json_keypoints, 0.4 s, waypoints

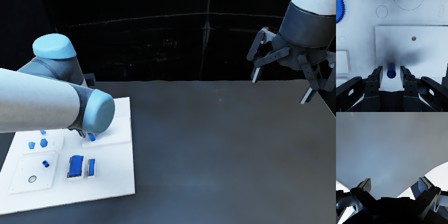R 337 -255 314, 0 1 -100, -67 -74 -1, 85. L 456 194 61, 0 0 -100, 11 -99 0, 32. Camera 22 -30 597, 68 -2 -73, -5 -100 -1
{"right": {"points": [336.2, -256.0, 434.1, 371.8, -216.0, 314.6, 301.6, -294.0, 313.6]}, "left": {"points": [455.9, 194.3, 181.4, 458.7, 168.7, 61.3, 453.1, 220.2, 61.4]}}

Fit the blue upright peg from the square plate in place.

{"right": {"points": [336.2, -256.0, 434.0, 371.8, -216.0, 314.5, 301.6, -294.0, 313.6]}, "left": {"points": [455.0, 194.4, 173.7, 457.3, 171.7, 53.6, 452.4, 217.3, 53.7]}}
